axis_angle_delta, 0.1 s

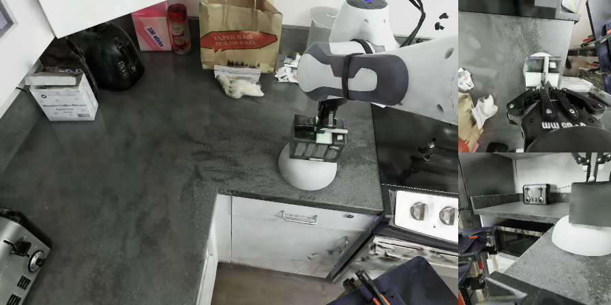R 537 -150 167, 0 0 -100, -85 52 0, 10. Camera 136 301 836, 52 -25 -81, -43 -90 0

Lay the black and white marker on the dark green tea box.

position: 0.0 0.0 -0.1; rotation: 0.02 0.88 -0.47 0.2; gripper: 0.3
